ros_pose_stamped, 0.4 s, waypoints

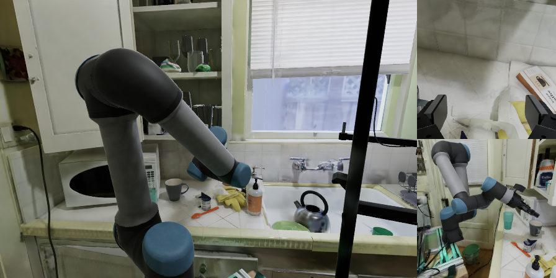R 376 -382 271, 74 -41 -53, -46 -89 4, 70. Camera -412 160 573, 81 -55 -22, -56 -83 -2
pose: {position: {x: 0.3756, y: -0.3819, z: 0.2714}, orientation: {x: 0.853, y: -0.200, z: 0.465, w: 0.132}}
gripper: {position: 0.0704}

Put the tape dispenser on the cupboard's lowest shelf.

pose: {position: {x: 0.3566, y: -0.3557, z: 0.1097}, orientation: {x: 0.924, y: -0.161, z: 0.341, w: 0.063}}
gripper: {position: 0.0705}
